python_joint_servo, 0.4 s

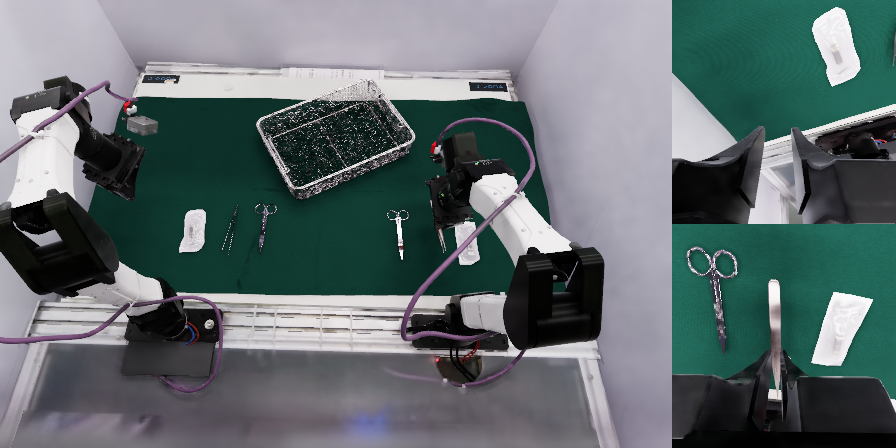R joints 9 73 48 -48 -1 2, 225 -269 78, 29 5 -96, 13 -99 -2, 8. L joints 22 86 79 -75 8 45, 240 406 163, 17 -8 -98, -40 -92 1, 28. Camera -185 -47 869, 45 1 -89, 3 -100 0
right.servo_j([0.149, 1.266, 0.831, -0.836, -0.019, 0.028])
right.gripper.move(0.008)
left.servo_j([0.391, 1.496, 1.372, -1.314, 0.139, 0.787])
left.gripper.move(0.028)

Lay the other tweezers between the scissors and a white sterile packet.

right.servo_j([0.135, 1.324, 0.711, -0.681, 0.024, 0.134])
right.gripper.move(0.000)
